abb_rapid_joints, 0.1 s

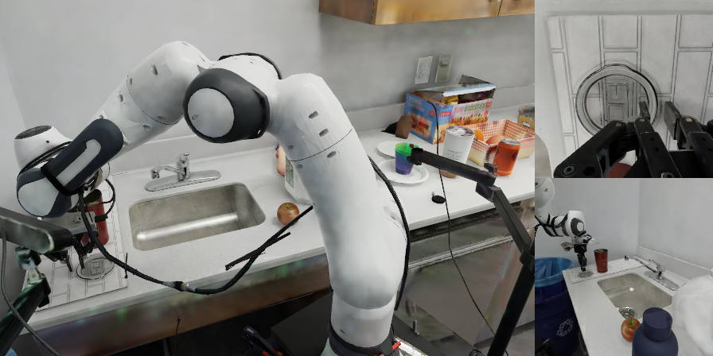R joints 34 30 4 -100 -3 129 52, 529 401 33, 0 0 -100, 23 97 0, 22. Camera -328 443 675, 71 -50 -49, -58 -82 -1
MoveAbsJ [33.9,30.2,3.6,-99.6,-3.1,129.0,52.5], vmax, fine, tool0;
g_MoveTo 22.4;

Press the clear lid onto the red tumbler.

MoveAbsJ [34.0,31.2,3.5,-99.7,-3.2,130.2,52.7], vmax, fine, tool0;
g_MoveTo 19.9;
